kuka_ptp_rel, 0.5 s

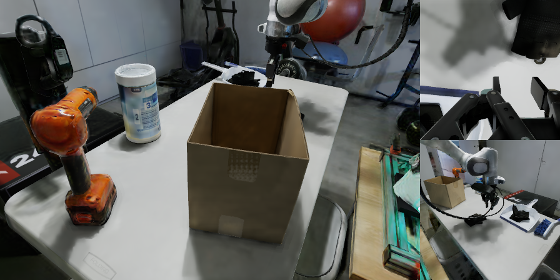R joints -15 8 -1 -120 2 128 -25, 539 -155 99, -2 3 -100, -12 99 3, 42. Camera 305 753 434, 39 -73 -56, -87 -49 3

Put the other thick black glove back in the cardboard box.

PTP_REL {A1 1.63, A2 -7.77, A3 2.16, A4 -13.17, A5 0.18, A6 5.17, A7 7.86}
GRIP(42.3)
